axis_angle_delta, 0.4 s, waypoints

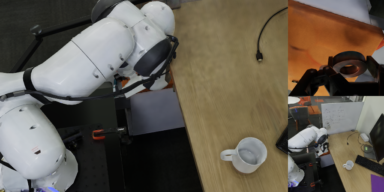R 456 -291 -162, 36 -16 -92, -24 94 -25, 64. Camera -329 -210 1121, 47 -7 -88, -16 -99 0

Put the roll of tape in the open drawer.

position: 0.9 3.2 -1.0; rotation: -0.32 0.21 0.92 34.5; gripper: 2.4
